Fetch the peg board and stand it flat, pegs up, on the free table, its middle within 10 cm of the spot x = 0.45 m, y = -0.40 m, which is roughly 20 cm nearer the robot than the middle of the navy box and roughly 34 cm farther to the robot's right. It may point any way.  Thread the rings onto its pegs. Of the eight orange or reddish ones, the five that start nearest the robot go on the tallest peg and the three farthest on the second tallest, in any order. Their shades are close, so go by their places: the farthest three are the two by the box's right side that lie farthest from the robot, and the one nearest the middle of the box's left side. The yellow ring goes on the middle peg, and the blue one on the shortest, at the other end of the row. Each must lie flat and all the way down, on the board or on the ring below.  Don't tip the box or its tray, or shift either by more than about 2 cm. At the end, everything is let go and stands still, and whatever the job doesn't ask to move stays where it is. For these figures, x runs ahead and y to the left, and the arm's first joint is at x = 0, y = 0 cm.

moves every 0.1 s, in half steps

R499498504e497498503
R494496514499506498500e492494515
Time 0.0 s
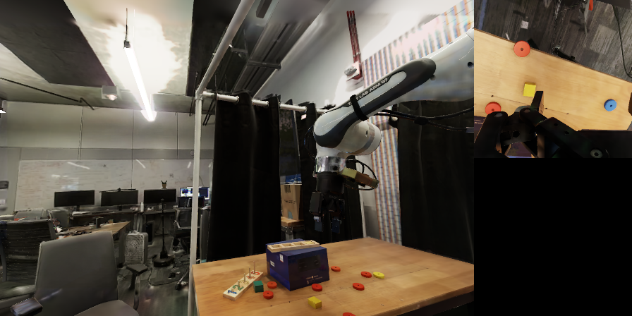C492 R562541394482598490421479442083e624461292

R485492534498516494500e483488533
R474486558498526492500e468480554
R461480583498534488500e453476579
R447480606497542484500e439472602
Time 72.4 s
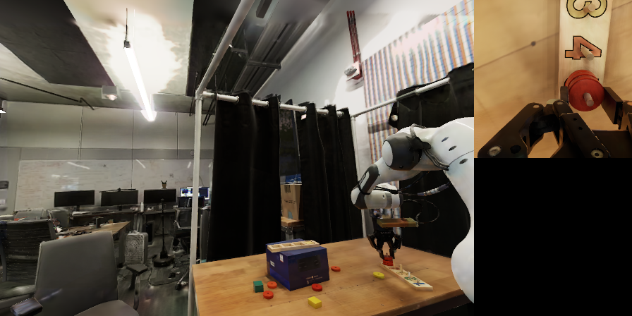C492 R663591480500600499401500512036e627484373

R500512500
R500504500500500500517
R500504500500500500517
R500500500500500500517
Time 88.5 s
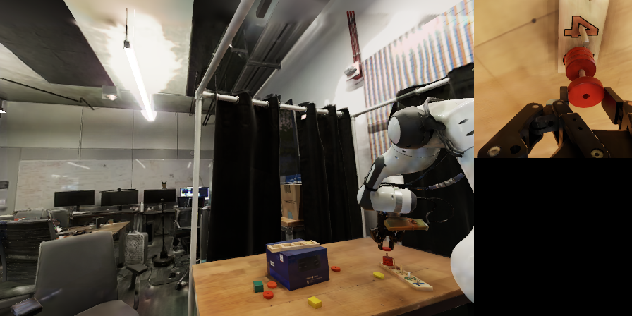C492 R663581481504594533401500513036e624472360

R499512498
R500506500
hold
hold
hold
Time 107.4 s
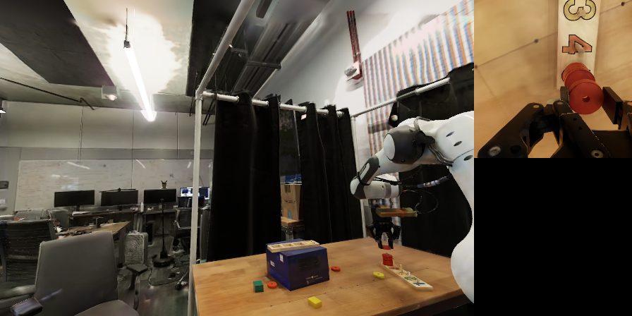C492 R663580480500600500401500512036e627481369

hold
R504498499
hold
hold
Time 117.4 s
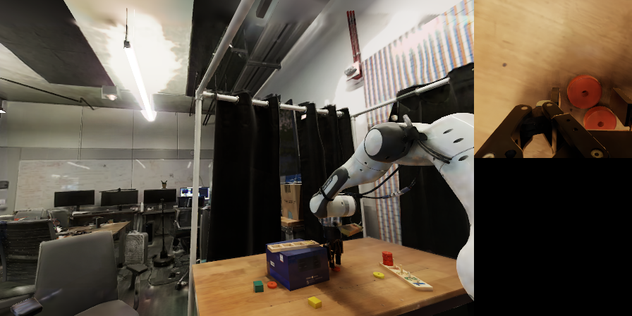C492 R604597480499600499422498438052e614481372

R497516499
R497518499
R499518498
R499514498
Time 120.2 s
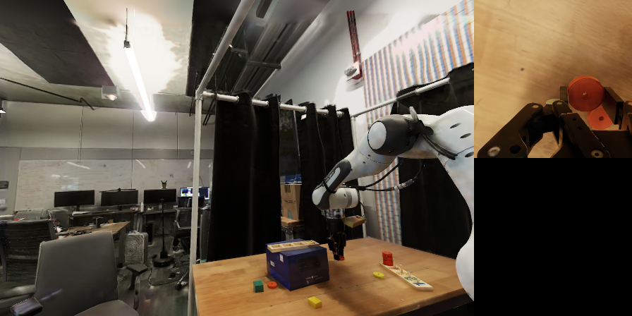C492 R609588479500600500421500438037e614477368

R496504501
R499504503
R499502503
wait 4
R534498502500514500490e508500500
R615484498500548500490e525496492
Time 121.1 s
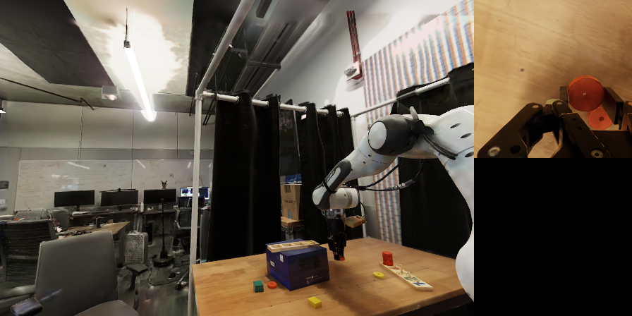C492 R611588479500600500420500440037e615477368

R715466484499590498490e543492483
R792446464499622498490e556486472
R727448468499596498490e542486474
R704444456502592499490e537486472
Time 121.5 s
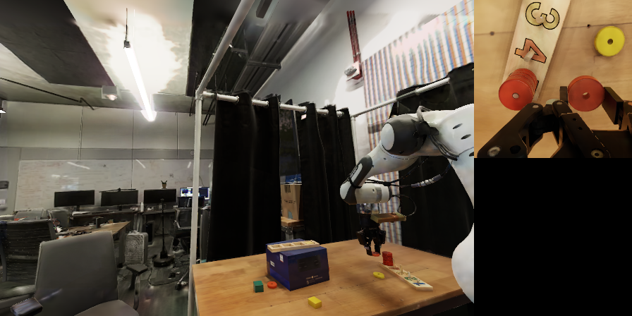C492 R649583474499600499401499485037e623476365

R636454465502576499490e521488479
R575468479499552498490e507492487
R531478491499530498490
R501486502499516498490
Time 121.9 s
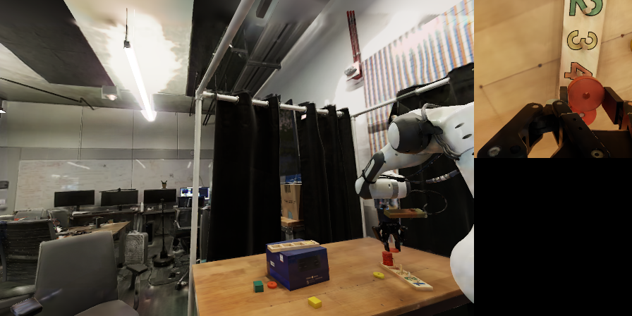C492 R663580470499600500400499509037e626475363

R493490504499510498490
R495492504499508498490
R497492503499508498490
R499492503499506498490
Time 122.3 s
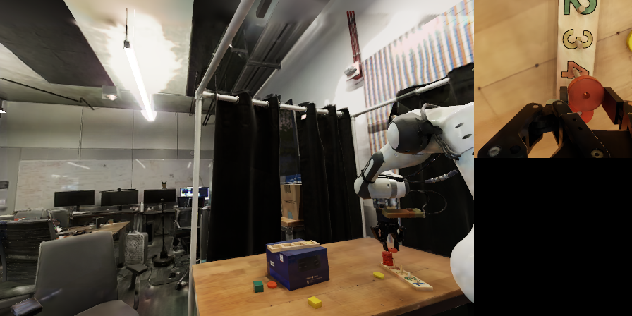C492 R662579471499600500401499512037e625475363

R500492500
R502494499
R504498499
hold
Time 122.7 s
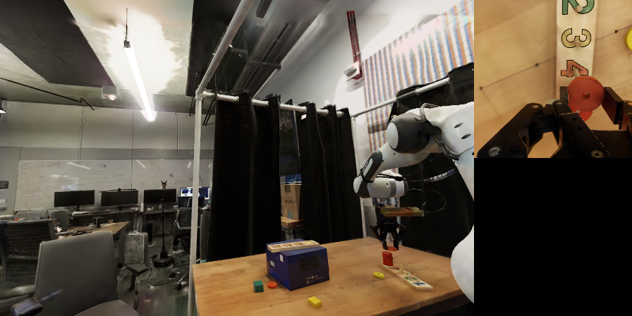C492 R662578471500600500401500513037e625474363

hold
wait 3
R500514500
R499524498
R501532497
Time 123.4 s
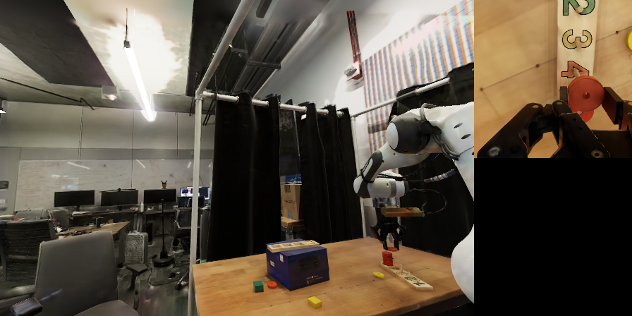C492 R662579470500600499401500513037e625475363

R502534499
R503534503
R504532505
R504528507
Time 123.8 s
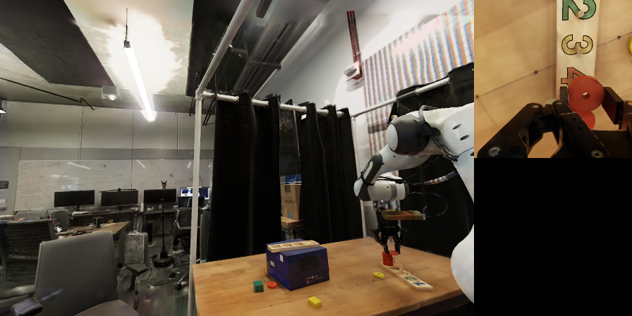C492 R662582469499600498401499513037e625475364

R505526509
R505526509
R505522509
R505518509
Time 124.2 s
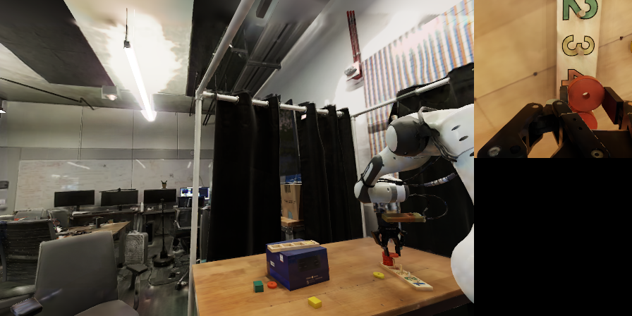C492 R662584469499600498401499513037e625476364

R505516509
R505512509
R505512509
R505512509
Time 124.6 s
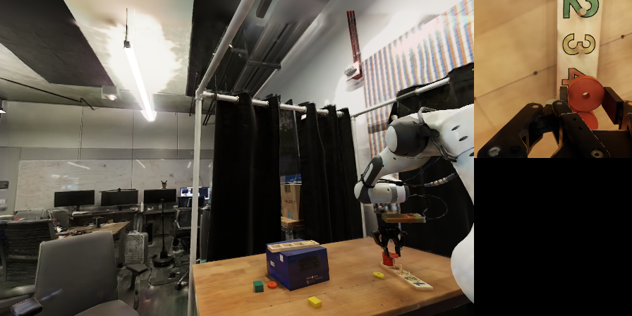C492 R662585470499600499401499513037e625476365

R504512505
R503508503
R503504501
hold
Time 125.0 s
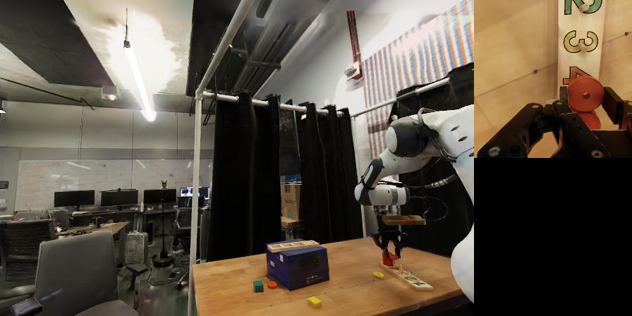C492 R662586470500600500401500513037e626476365

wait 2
R501500497
R501504497
R501506497
R501510497
R502512499
R500512500
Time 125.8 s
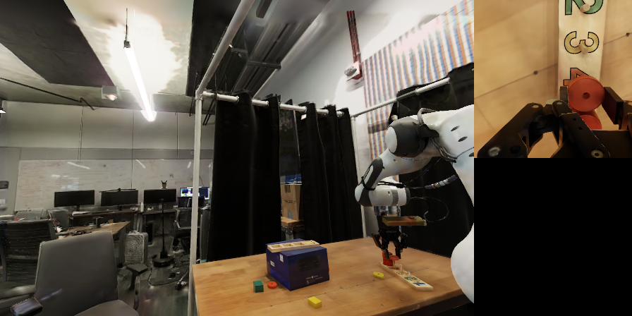C492 R662587470500600500401500513037e626477365

R500510500
R500506500
R500504500
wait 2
R500516500
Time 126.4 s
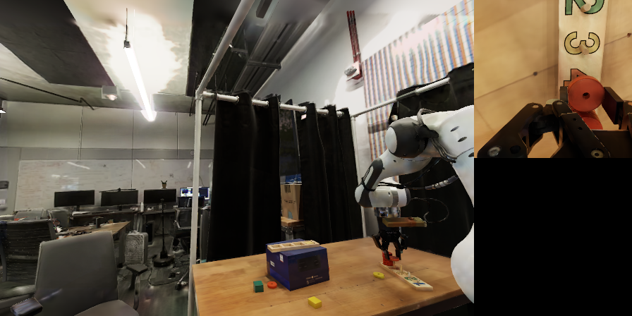C492 R662588470500600500401500513037e626477366

R500530500
R500542500
R500548500
R501542502
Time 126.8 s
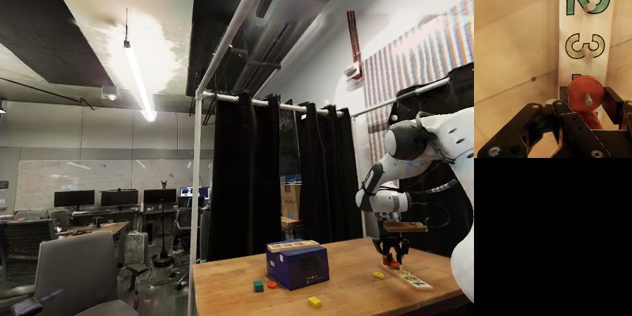C492 R662594470500600500401500513037e626478367

R501532502
R501520502
R501510502
R501506502500498500516
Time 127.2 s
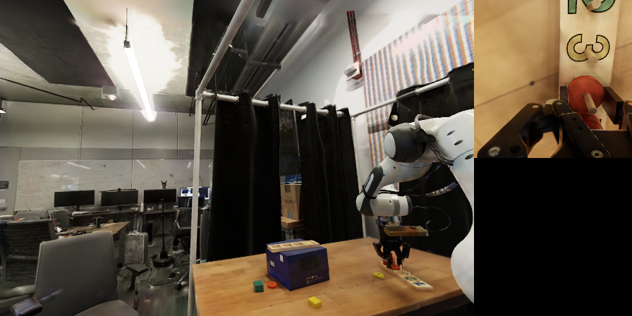C492 R662597470500600500401500513037e627480368

R500506500500498500516
R500500500500498500516
R500496500500498500510
R500452500
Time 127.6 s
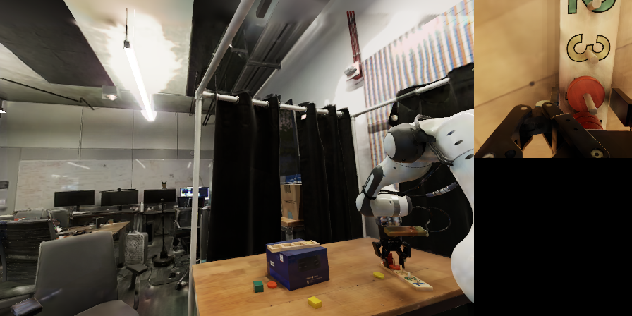C492 R662597470500600500401500513053e626479368

R500410500
R486392502500502500500
R470390499498506501500
R439422500496514501500
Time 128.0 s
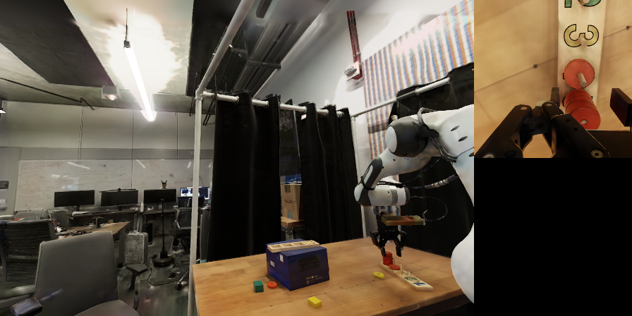C492 R661585472501600502401500514053e625476365

R413454504494524502500
R398478508494530502500
R415492503494526502500
R418498500494526502500
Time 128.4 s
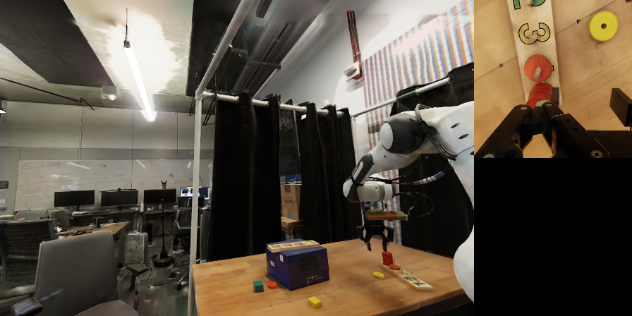C492 R648581475500600502403500524053e620475364

R420500498494528500500
R412502500494532500500
R427502500494526500500
R423504501496528499500
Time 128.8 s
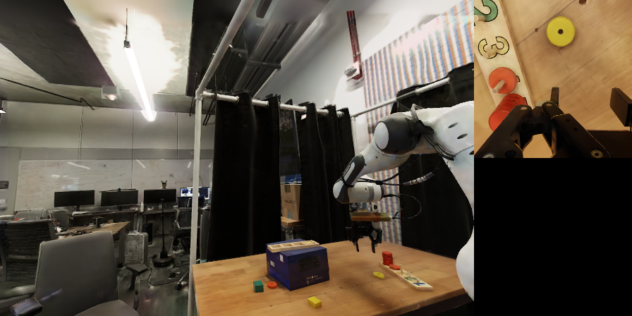C492 R637582477500600502407499536053e617475365

R421506503496530499500
R413508508496532499500
R427508508496526499500
R426508510497526499500
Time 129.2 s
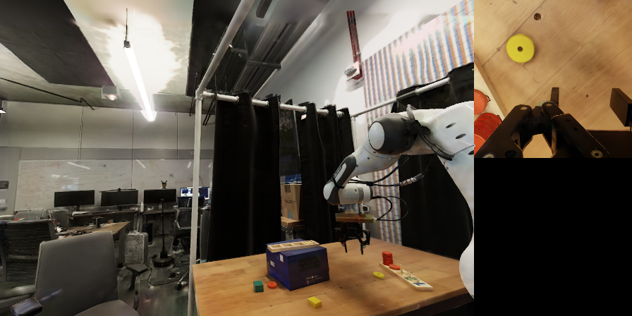C492 R624584478499600501412499547053e613475366

R423510513497530499500
R415510518497532499500
R430508517497526499500
R427510522499528498500
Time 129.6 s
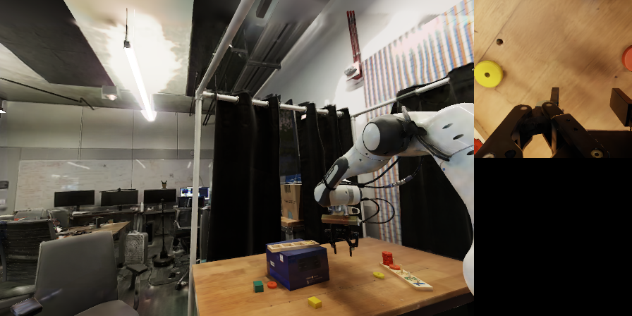C492 R613585479499600500418499558053e610476367

R430510524499528498500
R430512526499528498500
R436510524499524498500
R450508522499520498500
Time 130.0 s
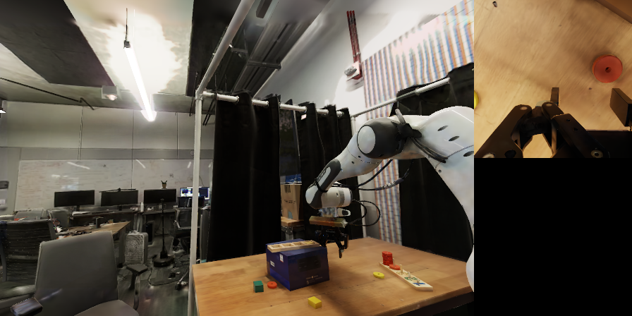C492 R602587481499600500425499567053e606477369

R462510520499514498500
R472512517499510498500
R478512515499506498500
R479512515499506498500
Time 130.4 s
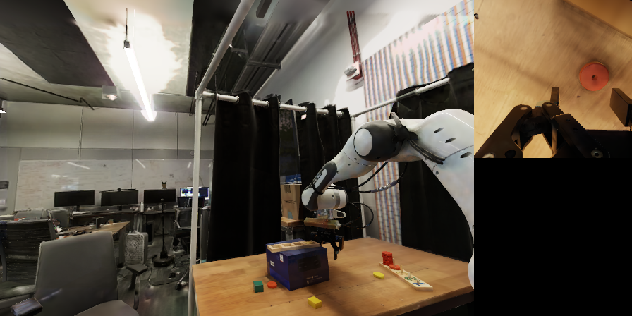C492 R598589482499600500427499569053e605479370

R479510515
R477508513
R477508513
R479506513
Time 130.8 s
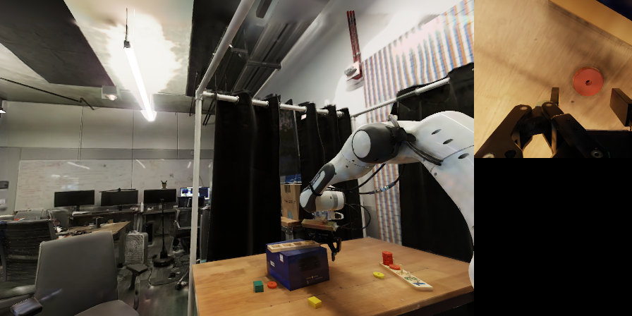C492 R596590483499600500428499569053e604479371

R485504511
R489502512
R493500511
R495500510
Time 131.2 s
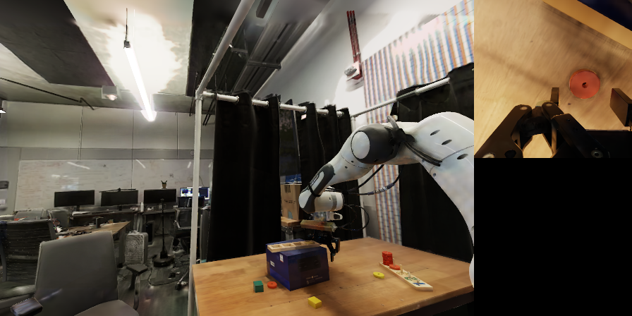C492 R595591483499600500428499569053e604480372

R494498508
R494498508
R494500506
R495500504
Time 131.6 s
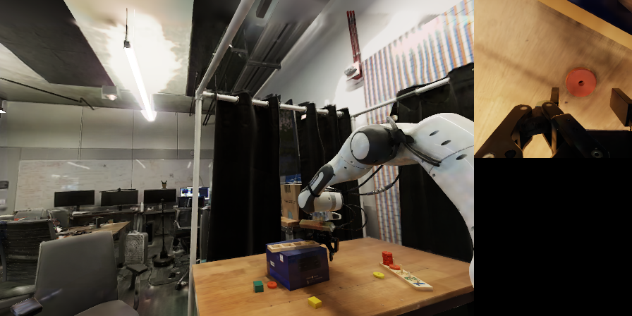C492 R594591484500600501429499570053e603480372

hold
hold
R503498495
R502498493
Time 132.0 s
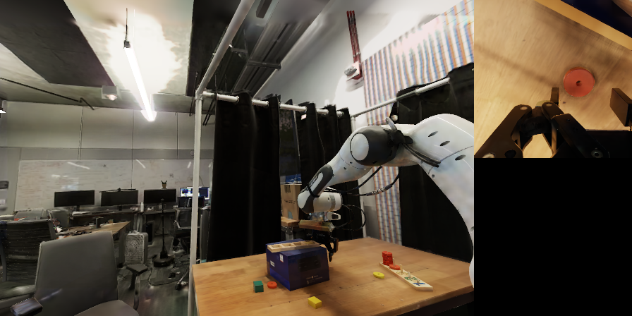C492 R594591485500600501429500570053e603481373

R503498495
R501498496
hold
hold
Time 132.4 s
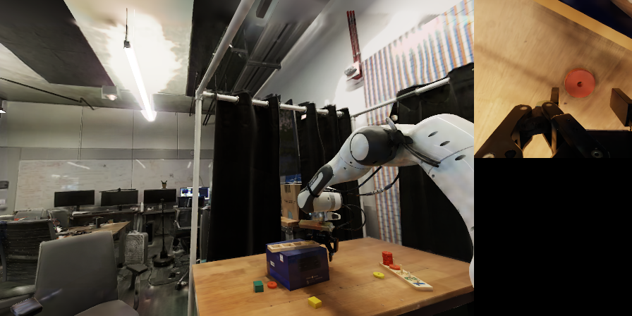C492 R594591484500600500429500570053e603481373

hold
R499514498500506500500
R499526498500512500500
R499534498500516500500
R497538499500514500500
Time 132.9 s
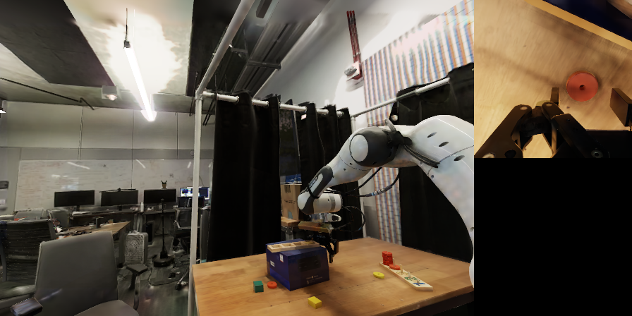C492 R594593483500600499433501574053e603482373

R498536501502510499500
R497530505504506501500
R498528507
R498524507
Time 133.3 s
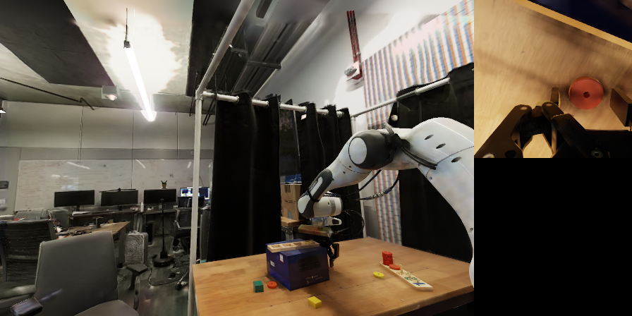C492 R594597483500600498435502576053e603483375

R498524507
R497522505
R497518505
R497514505
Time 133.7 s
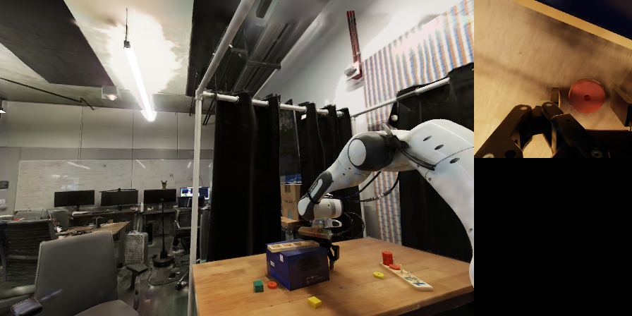C492 R594599483500600498435502576053e603484375

R497510505
R497508505
R499506503
R500504500
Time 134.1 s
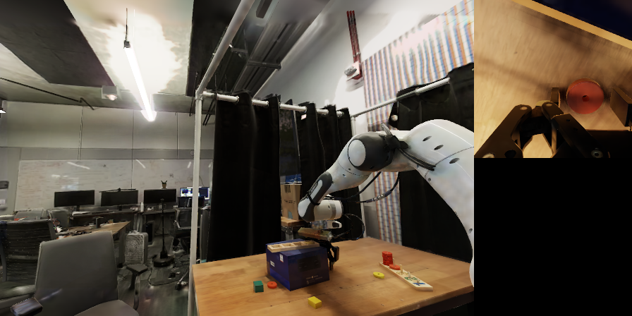C492 R594600484500600500435500576053e603484376

hold
hold
hold
hold
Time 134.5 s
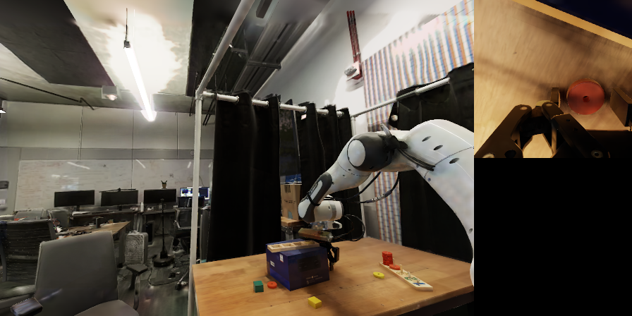C492 R594600484500600500435500576053e603484376

hold
hold
hold
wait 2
R499498498498498501460
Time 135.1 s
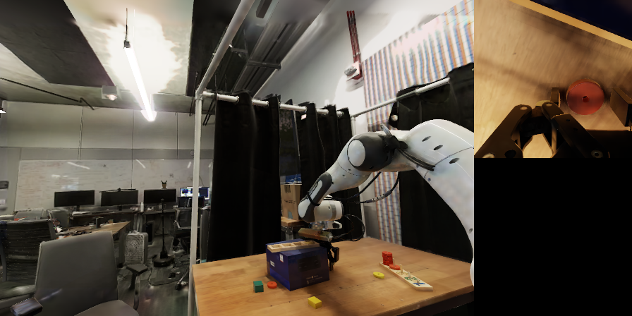C492 R594600484500600500436500577051e603484376

R499498498498498501460
R499498498498498501460
R499500496497498499460
R499486496497498499464
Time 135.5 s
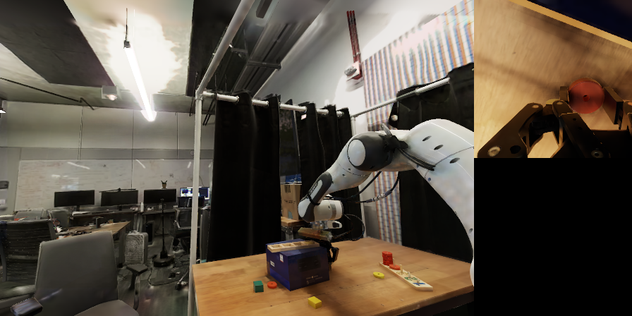C492 R594600484500600500436500577036e603484375

R501470496497498499464
R527430492497498499464
R550392487
R551402489
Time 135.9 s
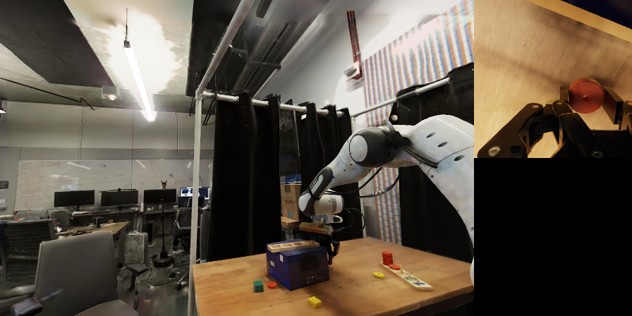C492 R597591484501600500436500576036e603481373

R539428490
R520466492
R508494493
R505508494
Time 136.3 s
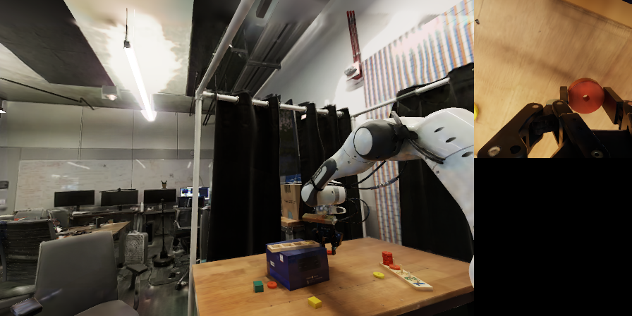C492 R600584483501600500436500576036e604478369

R503508495
R504504499
hold
hold
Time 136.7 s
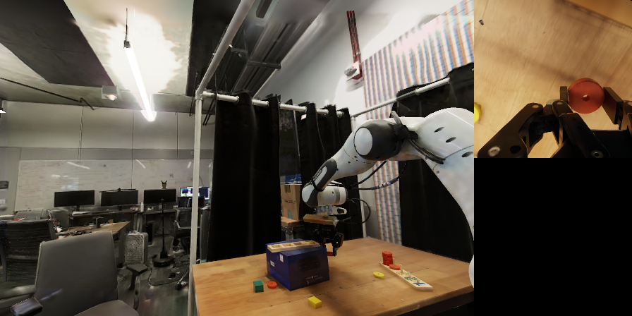C492 R601585482501600499435501576036e605478369

hold
R497500503
R495500504
R497500505
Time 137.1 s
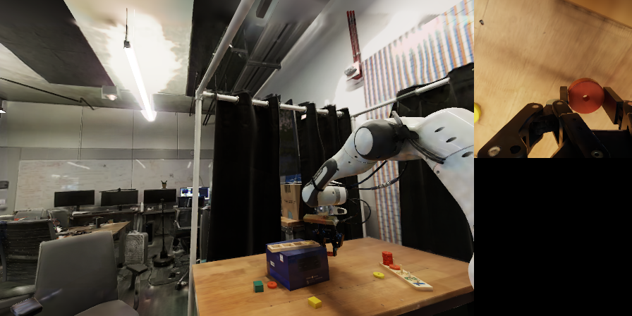C492 R600585482500600499435501576036e605478369

R499500504
R501500504
hold
hold
hold
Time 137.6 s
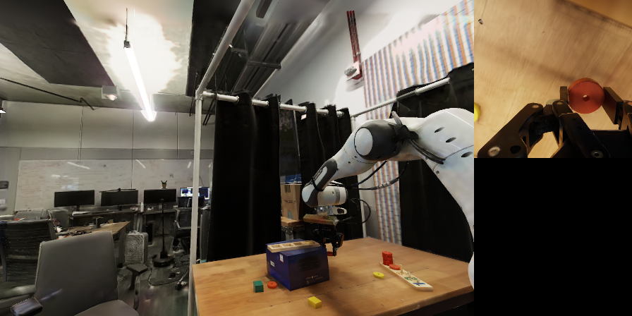C492 R601585482500600499435501576036e605478370

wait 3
R504500499e502498499
R516498499500496500490e506498498
R537496499500488500490e513496496
R562494498500480500490e522494495
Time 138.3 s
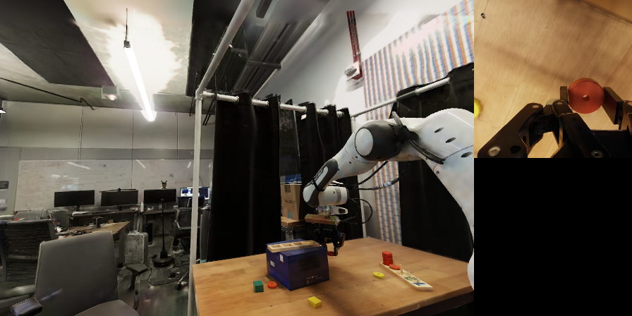C492 R603585483500600499433501574036e606478370

R584490495500472500490e529492491
R601488490500466500490e534490489
R612484484500462500490e537488484
R619482478500458500490e540486481
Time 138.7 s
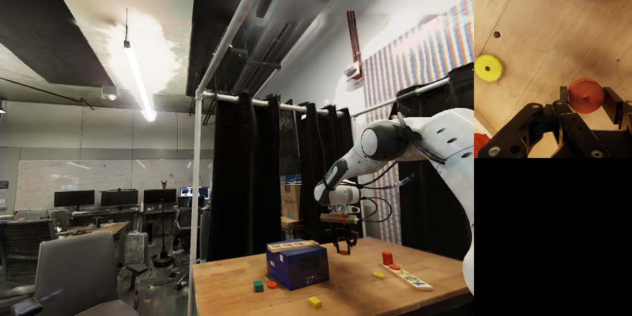C492 R619584482500600499422501562036e611478370

R623478472501454502490e541482477
R625476466501452502490e540480473
R624474460501452502490e539480469
R618474455500452500490e536478468
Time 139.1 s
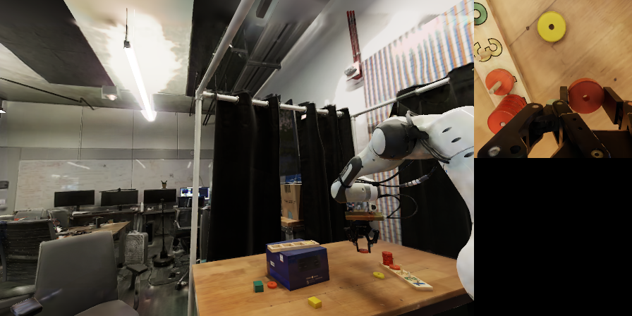C492 R640582479500600499409500542036e618477368

R609476452502454499490e532478467
R596478452502458499490e527478466
R583482451502462499490e524480468
R567484454500466500490e518480469
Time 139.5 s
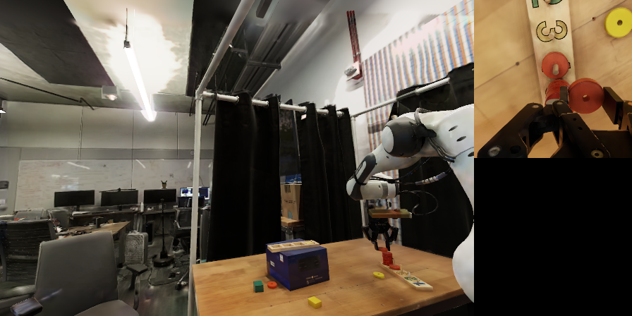C492 R657580474500600499403500523036e623476365

R548486458500472500490e512482471
R527488466500480500490e505482475
R509490474502488499490e500484479
R496492480502494499490
